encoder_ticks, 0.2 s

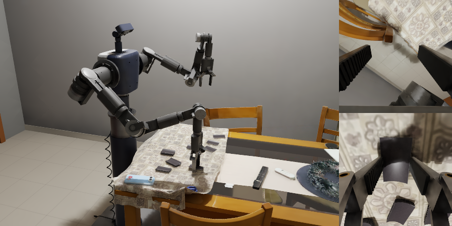R joints -39 81 61 -64 29 108 30, 575 -234 21, 0 0 -100, -12 -99 0, 44. L joints -151 -78 116 -104 -65 148 -20, 462 382 309, -5 -1 -100, -67 -74 4, 75. Camera 950 -1673 869, -32 88 -34, 94 35 0
1606,2971,2737,1314,2382,3273,2391,44,325,1156,3363,865,1313,3732,1820,75

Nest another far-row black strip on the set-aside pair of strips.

1619,2978,2738,1287,2385,3305,2415,42,325,1156,3363,865,1313,3732,1820,75
